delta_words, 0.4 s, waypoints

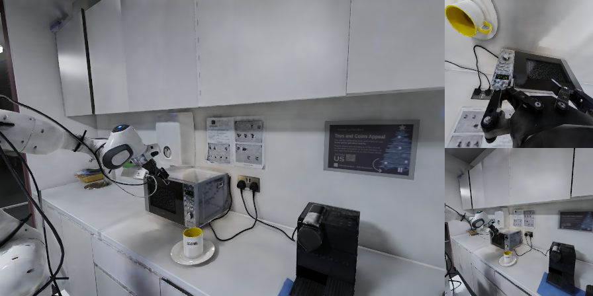R -307 298 998, 27 81 51, -90 2 44, 88. Camera 574, 0 13 99, 100 2 0

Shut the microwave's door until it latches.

R left 16 up 1 near 20 ccw 1 tipleft 2
